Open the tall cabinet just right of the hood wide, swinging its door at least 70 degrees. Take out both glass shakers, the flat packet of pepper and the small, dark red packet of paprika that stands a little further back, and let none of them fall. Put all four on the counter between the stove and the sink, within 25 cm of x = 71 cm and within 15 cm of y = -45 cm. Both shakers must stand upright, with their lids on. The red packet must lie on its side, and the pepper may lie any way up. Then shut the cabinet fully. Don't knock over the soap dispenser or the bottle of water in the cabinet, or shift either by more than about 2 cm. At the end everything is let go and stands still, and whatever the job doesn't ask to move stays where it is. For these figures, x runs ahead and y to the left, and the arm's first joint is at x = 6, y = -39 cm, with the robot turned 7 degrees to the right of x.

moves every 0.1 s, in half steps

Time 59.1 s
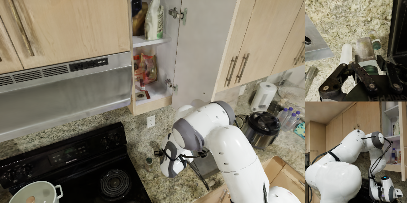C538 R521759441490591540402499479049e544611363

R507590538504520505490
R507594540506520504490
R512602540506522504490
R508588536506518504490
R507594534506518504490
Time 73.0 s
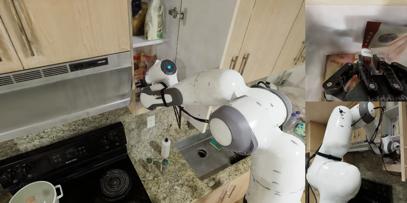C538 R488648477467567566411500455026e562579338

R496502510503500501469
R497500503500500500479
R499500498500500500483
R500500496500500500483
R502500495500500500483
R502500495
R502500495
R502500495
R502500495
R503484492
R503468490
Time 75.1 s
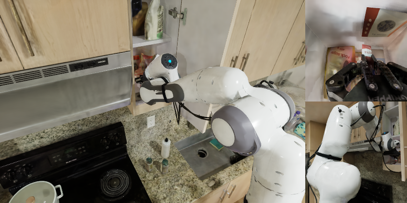C538 R488641478466567566411500455017e563578337

R501496497
hold
hold
hold
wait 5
R512498480
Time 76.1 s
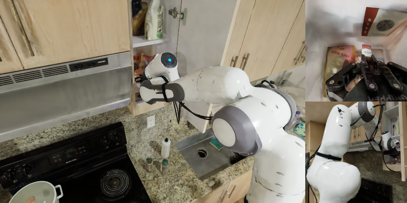C538 R488640477467567566411501454017e564577336

R520494460
R531488432497502499490
R541484408
R548480393494502500490
R539486409494502502490
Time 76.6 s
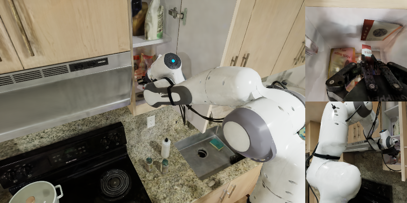C538 R493638469468568566411502454017e568574329

R542488406494502500490
R543492403494502500490
R546492395494502500490
R540494411494502500490
R538510407491502499490
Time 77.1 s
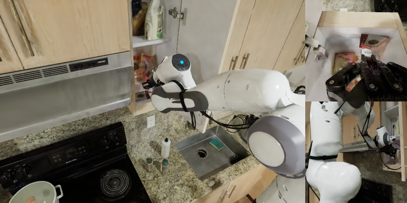C538 R499635457469570564411502455017e575570318

R536526406488502498490
R535542400486500497490
R526534419488500498490
R519548428488500498490
R512562437488500496490
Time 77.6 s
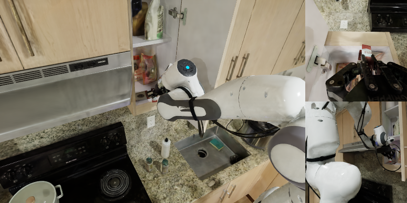C538 R505642443471576558411501454017e581568310

R508580439485502495490
R504568451488502496490
R505570453488502496490
R504574457488500496490
R506584455487500494490
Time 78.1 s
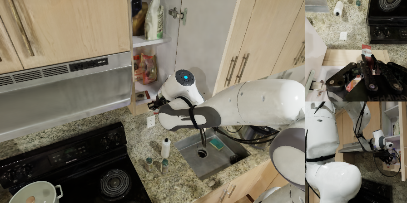C538 R506654436474581552411501454017e581568309

R502570462488500496490
R499574464488500496490
R499578466488500496490
R500590463485500495490
R498574468488500496490
